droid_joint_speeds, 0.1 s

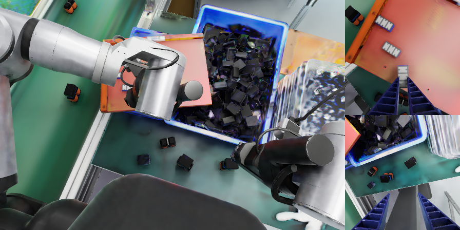R joints -85 -84 54 -140 -102 80 7, 257 -157 261, 16 14 -98, -29 -94 -18, 57. L joints -109 52 -94 -111 84 87 -47, 385 153 200, 28 34 -90, 78 -63 0, 17. Camera 143 -10 835, 30 10 -95, 30 -95 0

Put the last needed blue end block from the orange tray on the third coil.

[0.00, 0.00, 0.00, 0.00, 0.00, 0.00, 0.00, 0.44, -0.06, 0.19, 0.06, -0.38, -0.11, -0.13, 0.45, 1.00]
